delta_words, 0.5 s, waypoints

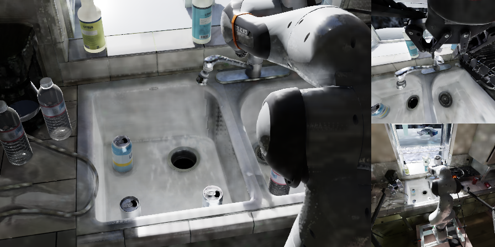R 210 654 970, 5 87 49, 99 0 -11, 60. Camera 890, 0 71 71, 100 0 0

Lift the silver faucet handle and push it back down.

done
